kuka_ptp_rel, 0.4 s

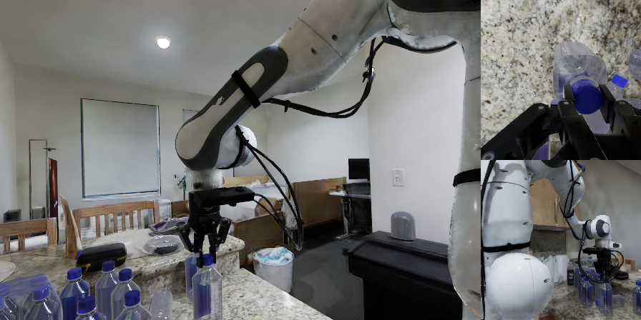R joints -5 -5 12 -132 1 128 17, 498 65 208, 0 0 -100, 16 99 0, 30. Camera 37 404 440, 70 -71 1, -71 -70 -3

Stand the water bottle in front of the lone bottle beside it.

PTP_REL {A1 -2.72, A2 5.36, A3 -3.69, A4 6.51, A5 -1.12, A6 -1.21, A7 -5.70}
GRIP(0.2)
